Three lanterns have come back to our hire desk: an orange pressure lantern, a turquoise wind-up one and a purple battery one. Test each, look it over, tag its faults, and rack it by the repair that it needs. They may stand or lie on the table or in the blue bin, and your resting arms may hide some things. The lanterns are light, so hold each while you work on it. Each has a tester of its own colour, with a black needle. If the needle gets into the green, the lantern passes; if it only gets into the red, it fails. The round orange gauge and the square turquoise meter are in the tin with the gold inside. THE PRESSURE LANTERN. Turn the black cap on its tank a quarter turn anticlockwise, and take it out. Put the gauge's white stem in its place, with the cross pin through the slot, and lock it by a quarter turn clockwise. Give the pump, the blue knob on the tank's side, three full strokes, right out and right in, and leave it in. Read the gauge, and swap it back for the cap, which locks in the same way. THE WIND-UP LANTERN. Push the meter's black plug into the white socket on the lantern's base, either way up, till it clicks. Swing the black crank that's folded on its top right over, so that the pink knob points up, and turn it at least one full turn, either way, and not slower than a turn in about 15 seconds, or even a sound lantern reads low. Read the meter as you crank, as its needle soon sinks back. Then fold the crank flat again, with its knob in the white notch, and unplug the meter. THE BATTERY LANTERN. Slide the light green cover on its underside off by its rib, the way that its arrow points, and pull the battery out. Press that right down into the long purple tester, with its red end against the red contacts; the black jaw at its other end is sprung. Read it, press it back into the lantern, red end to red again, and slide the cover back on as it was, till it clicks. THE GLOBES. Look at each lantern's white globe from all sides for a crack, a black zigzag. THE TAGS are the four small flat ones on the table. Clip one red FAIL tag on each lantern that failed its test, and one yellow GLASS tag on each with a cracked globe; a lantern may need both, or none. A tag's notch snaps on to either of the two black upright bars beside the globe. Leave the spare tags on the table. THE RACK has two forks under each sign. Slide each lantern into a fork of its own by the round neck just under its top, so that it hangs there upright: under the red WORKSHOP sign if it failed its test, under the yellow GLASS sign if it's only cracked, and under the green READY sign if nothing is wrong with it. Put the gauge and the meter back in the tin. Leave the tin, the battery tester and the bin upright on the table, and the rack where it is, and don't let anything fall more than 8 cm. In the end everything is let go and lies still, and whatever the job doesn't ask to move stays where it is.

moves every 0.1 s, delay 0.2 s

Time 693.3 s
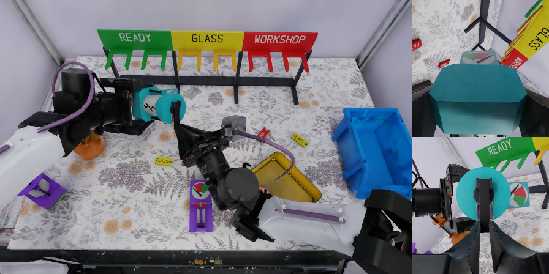C560 R488617328457479588574548547012 L467630352543560568497426567082

R499505493501499498525 L516503478492506493490
R499507494501499497523 L514504479493506494490
R500506496 L506504489496504497490
R502504500 L497505497
R502501501 L495505502
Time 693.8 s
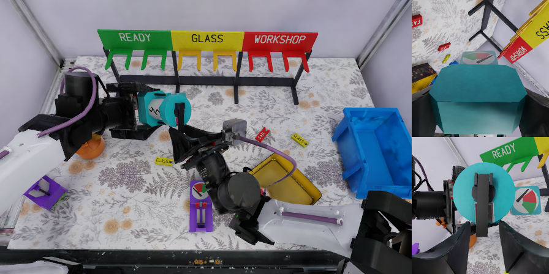C560 R488616326457477587573547549035 L473628347551560562494431572082

R502498501 L494504503
R506499495499500500500 L495503504502500503490
R509500489497499499500 L496501504504501504490
R511500486497499499500 L496500505505501504490
R510494485497498500500 L496499506505501504490
